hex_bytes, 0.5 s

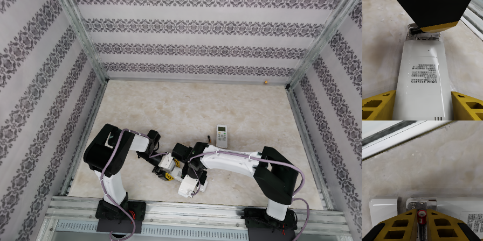R 41 834 209, -10 98 -19, -91 -1 41, 9. L -36 860 262, 76 53 -37, -43 -1 -90, 53. Camera 872, -1 85 53, 100 1 0

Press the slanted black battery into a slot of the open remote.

8027FA7F77F97FF801FFF800800800800800800972
